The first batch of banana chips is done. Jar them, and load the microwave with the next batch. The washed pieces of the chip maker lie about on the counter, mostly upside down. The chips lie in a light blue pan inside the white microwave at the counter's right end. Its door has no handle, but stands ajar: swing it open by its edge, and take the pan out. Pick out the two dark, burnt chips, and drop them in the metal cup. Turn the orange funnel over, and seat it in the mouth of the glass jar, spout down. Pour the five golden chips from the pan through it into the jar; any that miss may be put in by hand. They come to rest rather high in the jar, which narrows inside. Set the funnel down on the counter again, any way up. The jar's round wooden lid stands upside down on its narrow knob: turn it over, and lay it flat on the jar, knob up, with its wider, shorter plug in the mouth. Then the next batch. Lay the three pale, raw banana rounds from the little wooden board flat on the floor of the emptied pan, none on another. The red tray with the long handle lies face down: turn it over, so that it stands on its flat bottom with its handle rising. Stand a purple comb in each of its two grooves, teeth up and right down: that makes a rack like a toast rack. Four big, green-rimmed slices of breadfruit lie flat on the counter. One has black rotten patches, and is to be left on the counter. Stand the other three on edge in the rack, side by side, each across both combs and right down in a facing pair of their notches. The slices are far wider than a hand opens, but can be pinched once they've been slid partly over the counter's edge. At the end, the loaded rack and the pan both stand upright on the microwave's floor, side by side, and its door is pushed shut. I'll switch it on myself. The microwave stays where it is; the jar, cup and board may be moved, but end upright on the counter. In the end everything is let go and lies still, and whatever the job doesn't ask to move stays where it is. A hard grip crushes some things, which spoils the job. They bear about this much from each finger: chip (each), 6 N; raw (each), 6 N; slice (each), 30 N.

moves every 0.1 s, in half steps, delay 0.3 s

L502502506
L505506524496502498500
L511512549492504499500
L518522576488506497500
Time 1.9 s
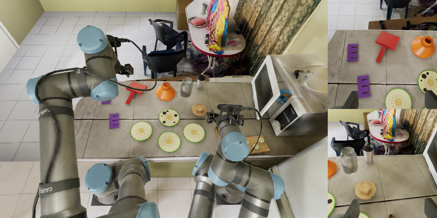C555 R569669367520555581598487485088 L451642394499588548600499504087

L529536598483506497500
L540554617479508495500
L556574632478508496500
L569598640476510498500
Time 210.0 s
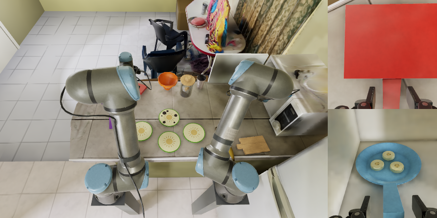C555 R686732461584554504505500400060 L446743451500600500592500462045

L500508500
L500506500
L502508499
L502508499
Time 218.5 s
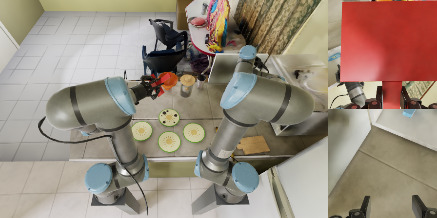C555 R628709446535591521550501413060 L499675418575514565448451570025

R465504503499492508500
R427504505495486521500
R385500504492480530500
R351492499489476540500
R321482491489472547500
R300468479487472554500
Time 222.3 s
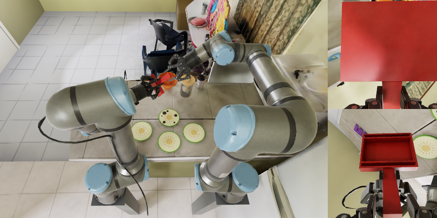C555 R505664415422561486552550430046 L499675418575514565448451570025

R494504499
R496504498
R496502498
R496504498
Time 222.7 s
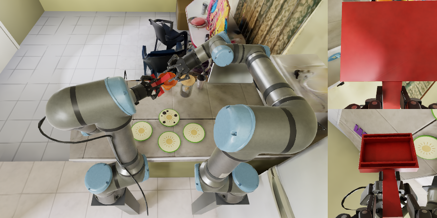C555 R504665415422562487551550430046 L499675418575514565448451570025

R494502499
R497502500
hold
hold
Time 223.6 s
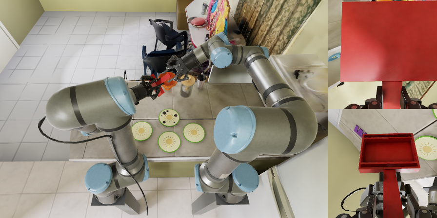C555 R503665415422562487551550430046 L499675418575514565448451570025

R500500500500500500475
R500500500500500500475
R500500500500500500475 L500500500500500500540
L500500500500500500540
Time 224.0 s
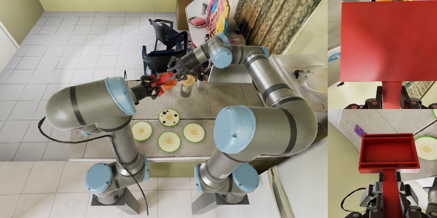C555 R503665415422562487551550430025 L499675418575514565448451570025

L500500500500500500540
L500500500500500500540
L500500500500500500540
L500500500500500500531
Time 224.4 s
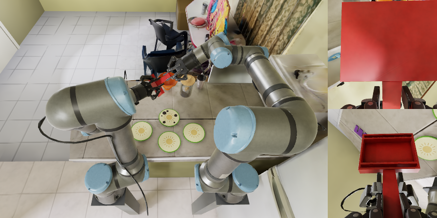C555 R503665415422562487551550430025 L499675418575514565448451570038

L500500500500500500519
L500500500500500500508
hold
hold
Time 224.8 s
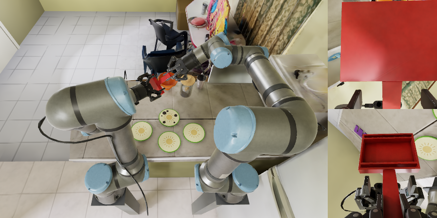C555 R503665415422562487551550430025 L499675418575514565448451570083

L497500500
L489498495500500503500
L479498488498502504500
L470494482
L465494476498502504500
L463492472
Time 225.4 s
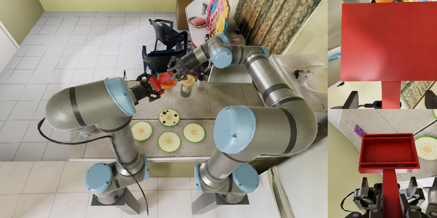C555 R503665415422562487551550430025 L498675417575515565449450570087

L465492469
L468494469500500497500
L473494470
L477496475502498496500
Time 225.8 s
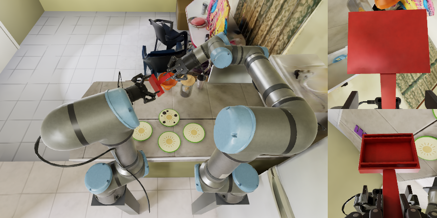C555 R503665415422562487551550430025 L491674413575517564451450571087

L483496480
L489500488502498496500
L495498494
hold
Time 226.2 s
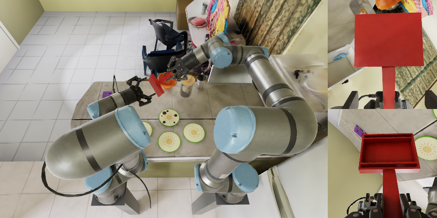C555 R503665415422562487551550430025 L487673408575515564449451571087

hold
hold
hold
L500502500531506527500
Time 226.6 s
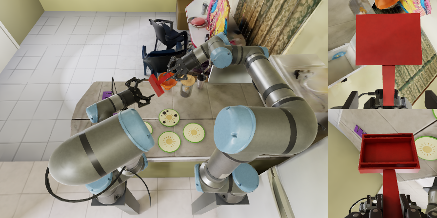C555 R503665415422562487551550430025 L486672406575514565448451570087

L500502500560512553500
L500500500583516571500
L500498500581514572500
L498498501552508544500
L500498500521504519500
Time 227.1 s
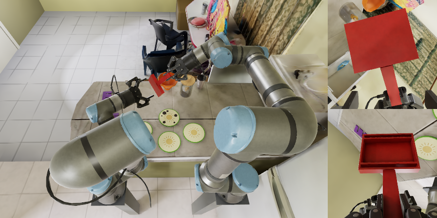C555 R503665415422562487551550430025 L486673406575514565464426557087

L501500502
hold
hold
L497502502500498503500
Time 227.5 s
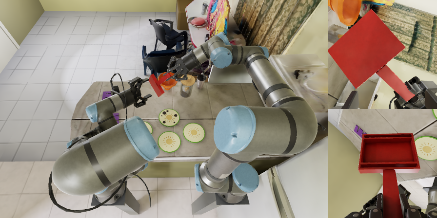C555 R503665415422562487551550430025 L485673406575514565488407534087

L491516511499498508500
L479534522499494516500
L469556532496494525500
L456574539495492534500
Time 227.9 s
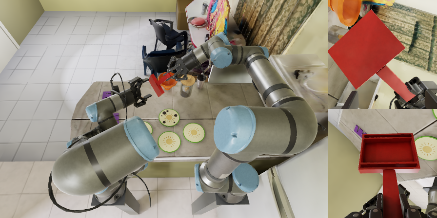C555 R503665415422562487551550430025 L485673407574515565489407534087

L448590540492494543500
L438606537488496548500
L432616529485500555500
L424624518483506559500
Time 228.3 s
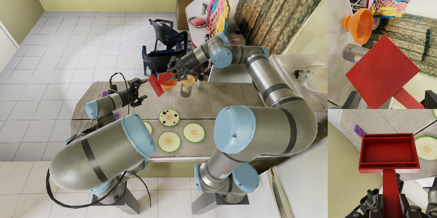C555 R503665415422562487551550430025 L479684413568529568503407537087

L417628505480512561500
L413628492477520564500
L410624478474526563500
L408614465471532563500
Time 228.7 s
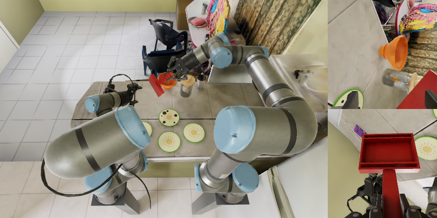C555 R503665415422562487551550430025 L466705417553557563535418545087

L408604455468534558500
L411588448467538553500
L413574444465540547500
L417558444466540542500
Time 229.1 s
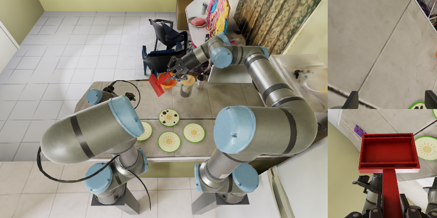C555 R503665415422562487551550430025 L449727413534584543570447547087

L425546448467538536500
L437532454472536530500
L449522463476530525500
L462514471482522516500
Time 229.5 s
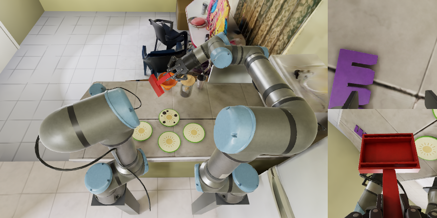C555 R503665415422562487551550430025 L435739404516597520590478537087

L476508483489514508500
L490504493495506504500
L497502500
hold
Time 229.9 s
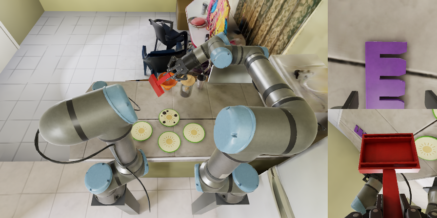C555 R503665415422562487551550430025 L424744396501600501598498519087

hold
hold
R504508499499500498490
R518526494500500490490
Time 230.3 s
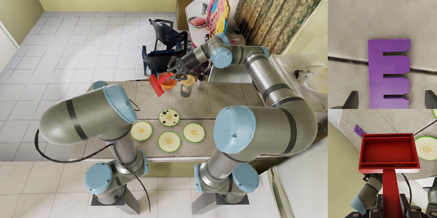C555 R503666415422562487552550430025 L423744395500600500598500518087

R539556489502500479490
R562580487505504466490
R584598486508506457490
R602608488510510449490
R621612490512514445490
R635608492514518441490
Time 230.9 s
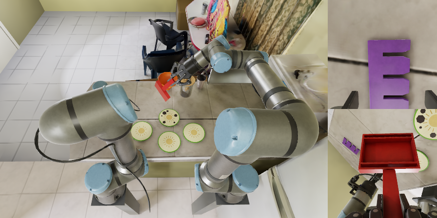C555 R511677413433573489558543431025 L423744396500600500598500518087

R646596494516522439490
R650580496518526440490
R649562494519528444490
R639546491520530449490
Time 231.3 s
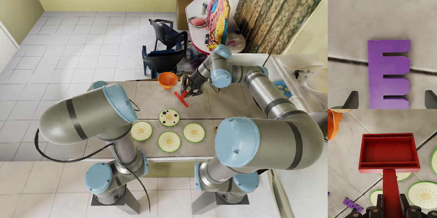C555 R533697411462593500564526428025 L423744396500600500598500518087

R622530488517528456490
R602516488516526461490
R578506488512518472490
R549502492509512481490
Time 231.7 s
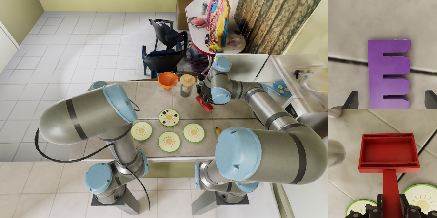C555 R560708410498599515558514419025 L423744396500600500598500518087

R522500496504504492490
R506500498
hold
hold
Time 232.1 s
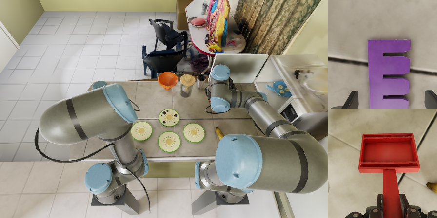C555 R573710408517596521550510414025 L423744396500600500598500518087

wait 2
R507506507500502497490
R526524523503504490490
R555548542503508480490
R576568554505512469490
R590580556506516461490
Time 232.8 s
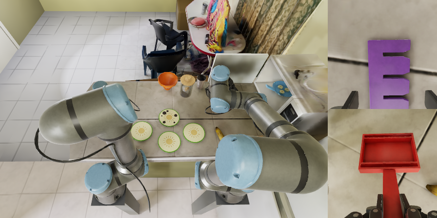C555 R574710409519596522550510414025 L423744396500600500598500518087

R592584549508518460490
R587580538508516460490
R575570522507516465490
R557554511506512471490
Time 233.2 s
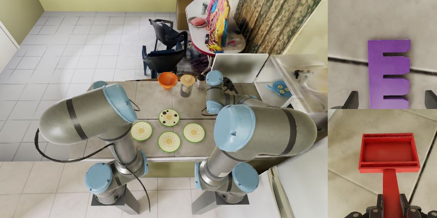C555 R588722418539589524545504411025 L423744396500600500598500518087

R537534503504508482490
R516516501501502492490
R502504499
R499502498
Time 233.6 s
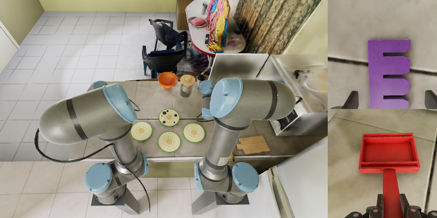C555 R601734423558578523537500407025 L423744396500600500598500518087

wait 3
R500504500
R500506500
R500508500
R500506500
R500506500
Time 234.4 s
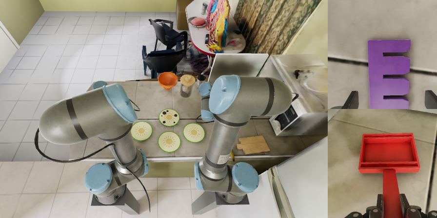C555 R602735423560576523536500407025 L423744396500600500598500518087

R500506500
R500506500
R500506500
R500506500
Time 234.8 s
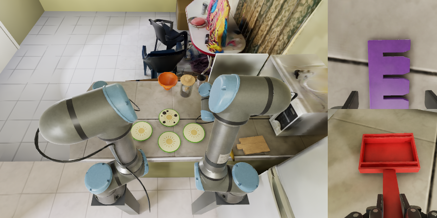C555 R602736423560576523536500407025 L423744396500600500598500518087

R499508498
R499506498
R499506498
R500506500
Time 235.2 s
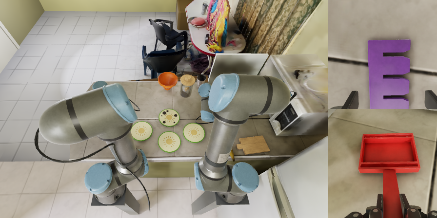C555 R602737423560576523536500407025 L423744396500600500598500518087

R500506500
hold
hold
hold
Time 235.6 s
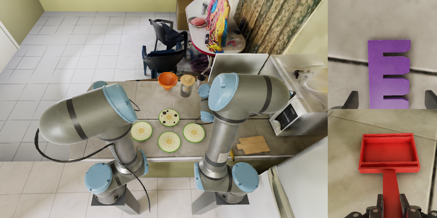C555 R602738423560576523536500407025 L423744396500600500598500518087

hold
R500500500501500502521
R500500500501500502521
R500488500501500502521
R500472500500500500514
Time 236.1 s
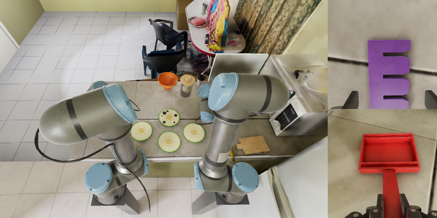C555 R602739423560576523536500407025 L423744396500600500598500518087

R501464502
R501464502
R501470502
R501480502
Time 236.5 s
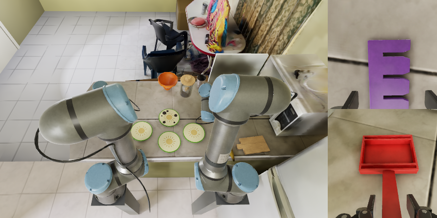C555 R602736422560577523536500407046 L423744396500600500598500518087

R501492502
hold
hold
L500504500500500500485
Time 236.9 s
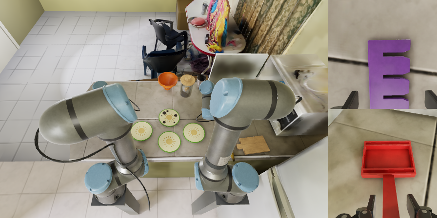C555 R602732423560577523536500407046 L423744396500600500598500518087

L499508498500500500485
L499512498500500500486
L499512498
L499510498
